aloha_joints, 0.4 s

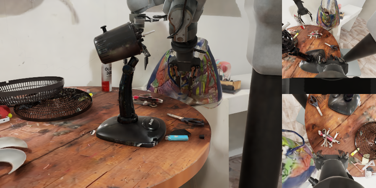R joints 39 40 -93 82 11 0 -68, 525 -306 146, 0 0 -100, 87 50 0, 89. L joints 121 34 -59 -130 -58 20 17, 266 90 179, 0 -53 -85, -100 0 0, 26. Camera 205 997 411, 21 -94 -28, -97 -22 1
[2.109, 0.594, -1.027, -2.270, -1.008, 0.343, 0.298, 0.29, 0.687, 0.704, -1.619, 1.423, 0.193, -0.005, -1.191, 1.00]

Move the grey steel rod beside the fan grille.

[2.104, 0.596, -1.022, -2.270, -1.010, 0.340, 0.298, 0.29, 0.655, 0.679, -1.611, 1.371, 0.261, 0.110, -1.187, 0.55]
